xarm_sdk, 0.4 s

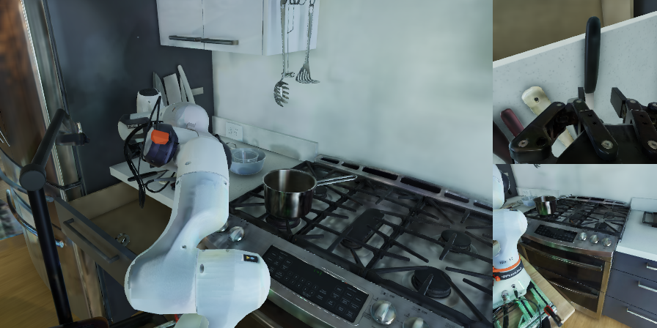R 863 -121 76, 39 -1 -92, 92 9 39, 39. Camera -466 156 645, 80 -44 -41, -48 -88 0
arm.set_servo_cartesian([862.6, -120.7, 75.6, 156.9, 2.6, 94.5])
arm.set_gripper_position(377)

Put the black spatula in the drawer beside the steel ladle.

arm.set_servo_cartesian([876.8, -124.4, 42.2, 156.9, 2.4, 94.8])
arm.set_gripper_position(378)
